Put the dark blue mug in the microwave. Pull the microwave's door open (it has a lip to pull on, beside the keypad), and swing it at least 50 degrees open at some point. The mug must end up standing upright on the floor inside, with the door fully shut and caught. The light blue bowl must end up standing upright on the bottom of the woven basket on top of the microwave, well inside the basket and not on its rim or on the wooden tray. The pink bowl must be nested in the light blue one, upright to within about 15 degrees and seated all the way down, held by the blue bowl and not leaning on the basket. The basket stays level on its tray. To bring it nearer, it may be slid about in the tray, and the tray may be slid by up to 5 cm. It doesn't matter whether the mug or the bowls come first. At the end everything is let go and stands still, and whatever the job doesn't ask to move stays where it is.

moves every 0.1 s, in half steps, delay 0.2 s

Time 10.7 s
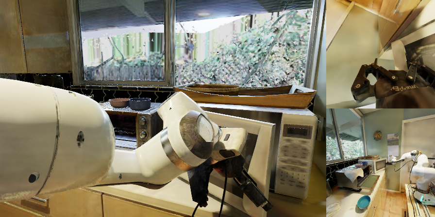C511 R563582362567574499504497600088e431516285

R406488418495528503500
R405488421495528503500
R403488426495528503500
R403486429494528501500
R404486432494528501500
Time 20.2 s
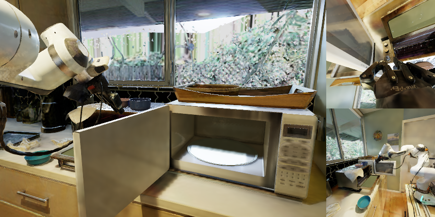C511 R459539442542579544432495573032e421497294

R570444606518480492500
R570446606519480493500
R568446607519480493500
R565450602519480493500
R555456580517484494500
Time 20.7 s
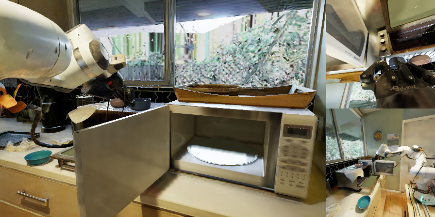C511 R468534457537576554422493563032e428501304

R550460569515488495500
R547460562515490495500
R545462558515490495500
R541464554513492494500
R538468548514494496500
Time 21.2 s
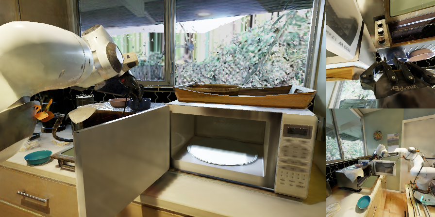C511 R474531468532573560417492555032e432506313

R534470544514494496500
R532470540512496497500
R532472536512496497500
R532472536512496497500
R529474533512498497500
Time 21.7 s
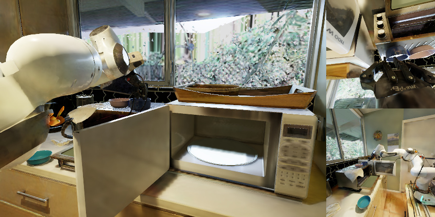C511 R477530473530572563414491550032e434509318

R527476529510498498500
R523478525510500498500
R523478520510500498500
R521478517510502498500
R521478517507502497500
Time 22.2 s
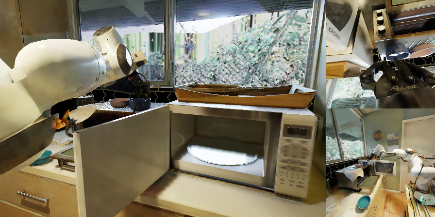C511 R478529476529571565413491548032e435511320

R520478515507502497500
R518482514507502497500
R513488509
R509494505
R504498500
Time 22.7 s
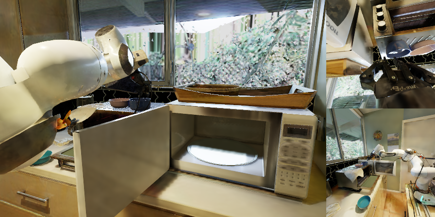C511 R480527478529569567413490548032e435511321

hold
hold
hold
R507510514
R515520533
R519532544
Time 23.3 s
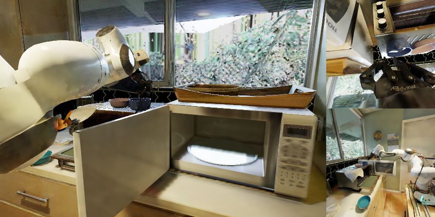C511 R481526478530568567413490548032e435511322

R519536546
R514528535
R512526525
R508526518
R507530514
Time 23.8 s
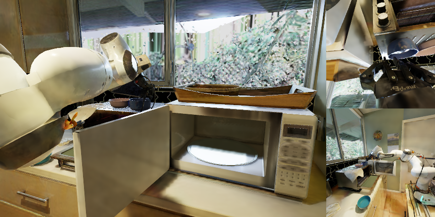C511 R484531484531568566413492549032e435513328

R503528512
R501528511
R499528512503498505500
R497530512503498505500
R498530514503498505500
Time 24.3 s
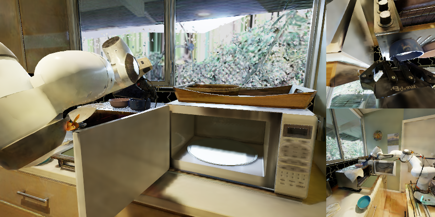C511 R486534486532568566413493549032e436514330

R498530514503498505500
R497524512503498507500
R496520511503498507500
R495516509503498505500
R494514507503498505500
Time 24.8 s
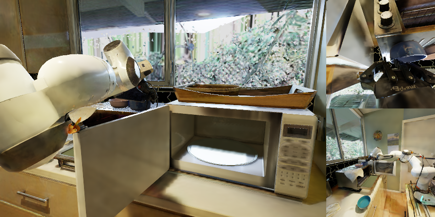C511 R486537486532568566413493549032e436515330

R493514508501498506467
R493512508503498505467
R494508505502500504470
R497504504502500504479
R497498499501500502488
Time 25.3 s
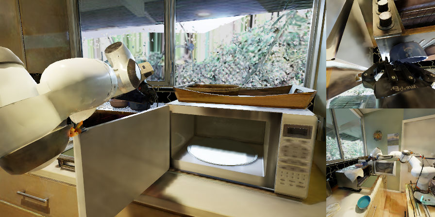C511 R486538487531568567413492549016e437516331

R499498498499500503491
R498498496498500501491
R498498496498500501491
hold
hold
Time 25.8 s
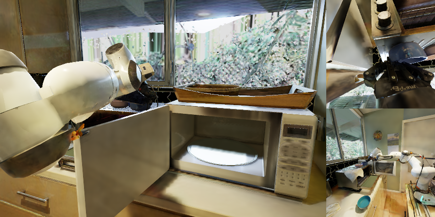C511 R485539488530568567413490548008e437517331

hold
hold
hold
hold
hold
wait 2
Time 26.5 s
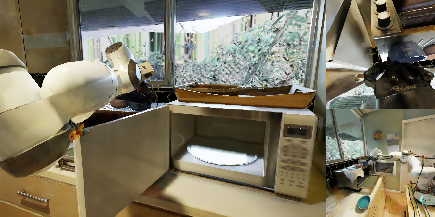C511 R485538488530568567413490548008e437517331

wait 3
R501456484
R502410471
R502386437
R502378411
R504412395
R498450388
R493478395
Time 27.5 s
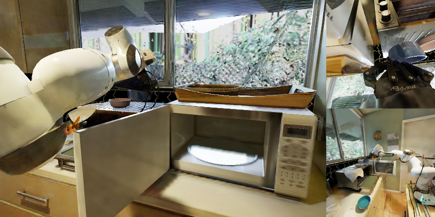C511 R487522478529568568413489548008e436514324

R491492400
R489494401
R491490405
R497486404
R504484405
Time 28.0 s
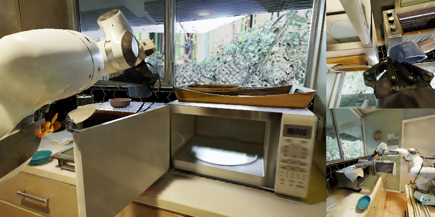C511 R489519460530569566413491549008e435511308

R509484410
R522484415
R532484421507500501492
R537484428507500501492
R546484434507500501492
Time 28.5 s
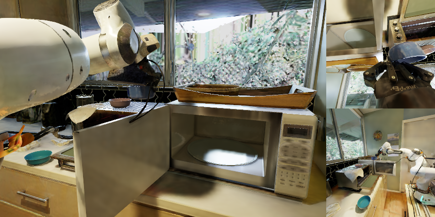C511 R494519441531570565414492550008e433513294

R556482441
R561482447
R570480452
R576478455
R578478459504500500492
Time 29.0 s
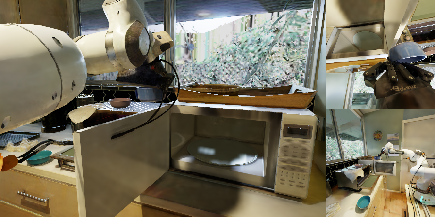C511 R504519430531569565414492551008e432516287

R582482459504502500492
R586486462504504500492
R585490465504504500492
R587504468504506500492
R588514472504506500492
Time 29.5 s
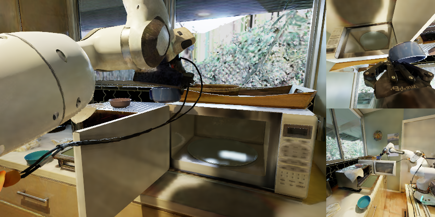C511 R518519419532569564415492551008e434520286

R586520475504506500492
R581534480506510499492
R577544481506512499492
R573548486505514497492
R569556492506516495492
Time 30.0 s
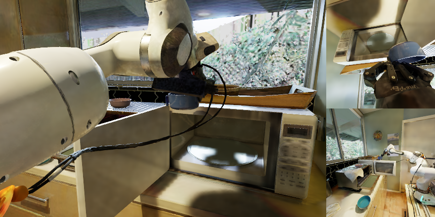C511 R531525412533570563417491555008e435523287

R565562496508518494492
R558564501508518494492
R551570505508520494492
R544572508508522494492
R536572512508522494492
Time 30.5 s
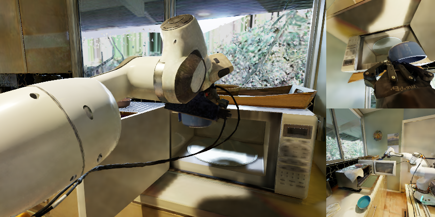C511 R542539407538571559421491561008e437528286

R533572513508520494492
R532574516508520494492
R532570516509520496492
R534570526509520496492
R538568535508518494492
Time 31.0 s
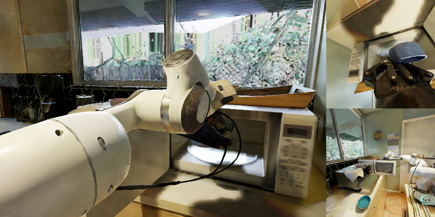C511 R548556407544571555428492569008e438533287

R544562541508518494492
R550554556508516494492
R556546569508516494492
R557538575508514494492
R560526587508512494492
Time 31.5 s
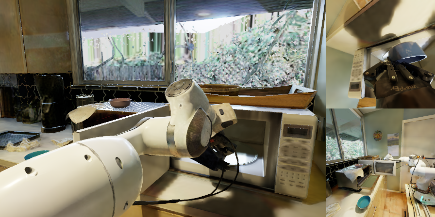C511 R554572410549571550435491575008e441538293

R562518595508510494492e521516620
R562510595507510492492e516516627
R559504594507508492492
R551496586508506494492
R545492578509504496492
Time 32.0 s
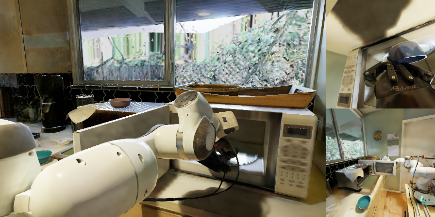C511 R563580425552571548439492579008e445543311

R539494565506502495492
R535498552505502496492
R528500540505502496492
R521508530
R514512525
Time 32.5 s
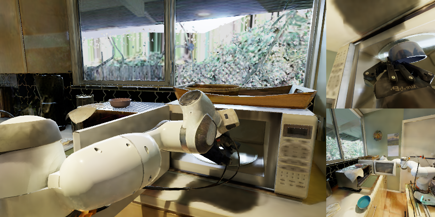C511 R568579434554570548440492580008e445545326

R510518522e495506536
R508518523e494506534
R508516523
R508510523
R506500522
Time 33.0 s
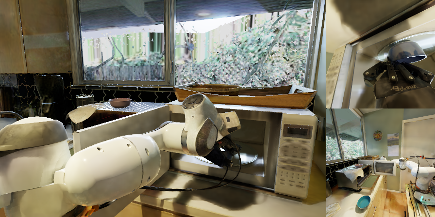C511 R570583436553570548441490580008e444547331

R504498518
R503496516
R502498514
R501498515
R501498515
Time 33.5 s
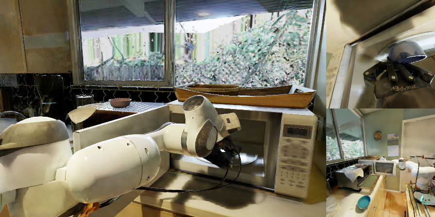C511 R571584437554570547441491580008e444547334

R500498513
R500498509
R500498504
hold
hold
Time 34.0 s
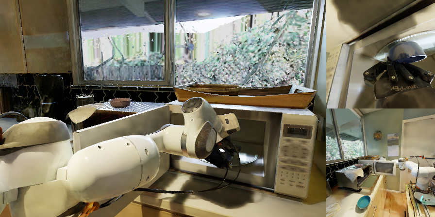C511 R571584439555568549440491580008e444548335

hold
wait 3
R500498500500500500525
R500498500500500500525
R500500500500500500524
R497504499499500503515
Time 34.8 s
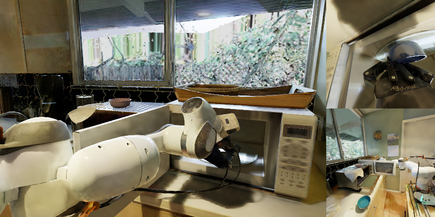C511 R571583439555567549440491580017e444548335

R497508499499500503507
R497510499
R497510499
R497508499
R497506499
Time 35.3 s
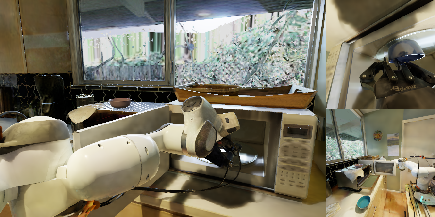C511 R571582439555567549440491580033e444547335

R497506499
R497506499
R498504501
hold
hold
hold
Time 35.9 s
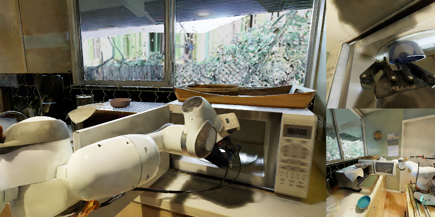C511 R571583439555568549441491580033e444547335

hold
R491478495
R485456487
R471436467499500498500
R461420445495500498500
R452426421490498498500
R445440406488498497500
R439456403486498498500
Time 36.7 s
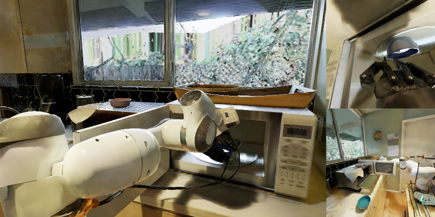C511 R568574435554567550440490579033e444542326

R434462407486498498500
R430460411486498498500
R431454418485498496500
R421436416484500499467
R412420411485500501467
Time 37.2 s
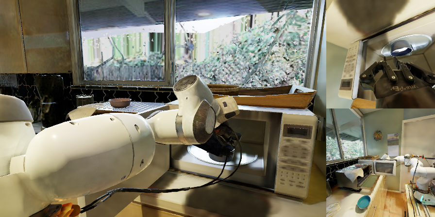C511 R562567421553570548438494578033e443532308

R402404413486500502470
R397396416485502505479
R395394421485502505488
R396394425485502505500
R394398430485502505500
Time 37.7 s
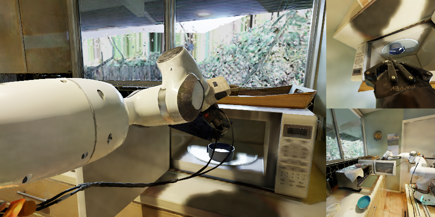C511 R548552408550574545436496577001e436521292

R392402436485504505500
R396416447486504502500
R403430457487504501500
R411442465489504501500
R410454474491506500500
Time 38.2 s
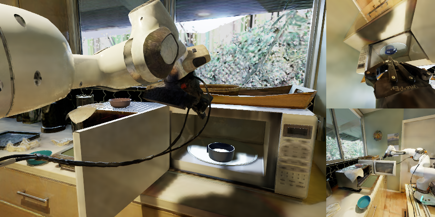C511 R530534398545579541436497577000e425510281

R408458479493508499500
R408462483495508498500
R407468490495508498500
R407474495495508498500
R407478499494508496500
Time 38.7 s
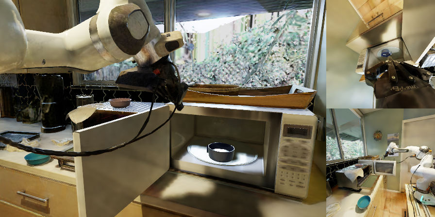C511 R512528396542582538436497577000e417504275

R409480503496510495500
R408482506496510495500
R410484505496510495500
R410484507496510495500
R410482507498508496500
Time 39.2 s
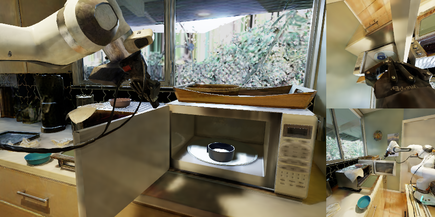C511 R494527398541584535437498578000e411501271

R413482508498508496500
R413486508498508496500
R413490508498510496500
R417494508499510494500
R436520501499508494500
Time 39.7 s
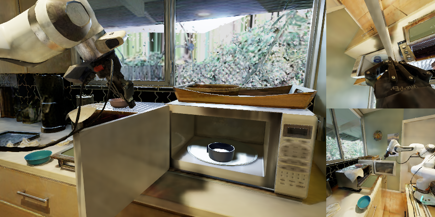C511 R474528401540586532439499579000e406499269

R455544493501506493500
R472558487502506495500
R505556478506506493500
R536548472509504491500
R543528478511502490500
